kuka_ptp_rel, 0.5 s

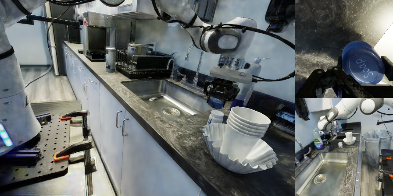R joints 6 53 -20 -70 23 122 -58, 760 -85 49, 4 6 -100, -64 77 2, 64. Camera 194 -481 300, 43 81 -40, 90 -42 11

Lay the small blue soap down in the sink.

PTP_REL {A1 7.77, A2 -2.65, A3 -3.66, A4 -7.06, A5 1.96, A6 4.09, A7 22.10}
GRIP(40.5)
